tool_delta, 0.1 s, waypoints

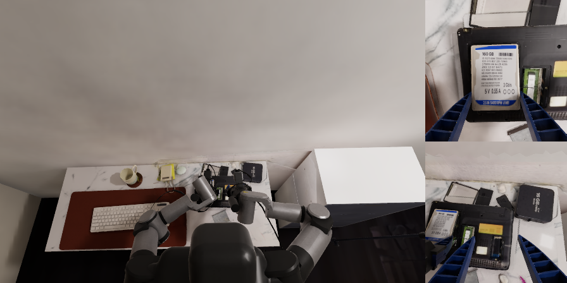R 104 1195 347, -7 82 57, 99 0 12, 65. L -49 1293 339, 1 97 25, 100 -1 -1, 70. Camera 1366, -1 89 45, 100 2 0

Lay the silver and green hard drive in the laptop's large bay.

R500500500501500501499 L498498505500500500482
